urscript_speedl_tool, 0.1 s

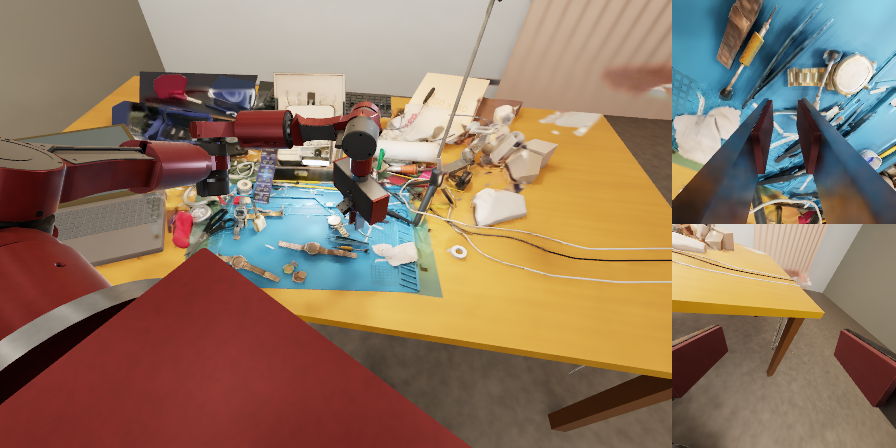R 576 567 2, 57 33 75, 82 -29 -50, 92. L 55 606 539, 0 100 -1, -52 1 86, 19. Base. Head 37 49. Camera 656, 0 75 66, 100 0 0

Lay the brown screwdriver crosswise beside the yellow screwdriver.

speedl(in_tool([0.000, 0.000, 0.000, 0.00, 0.00, 0.00]), a=5) # right
rq_move(1) # right
speedl(in_tool([-0.035, 0.068, -0.005, 0.00, 0.00, 0.66]), a=5) # left
rq_move(202) # left
set_base([0.000, 0.000, 0.00])
set_head([0.00, 0.00])
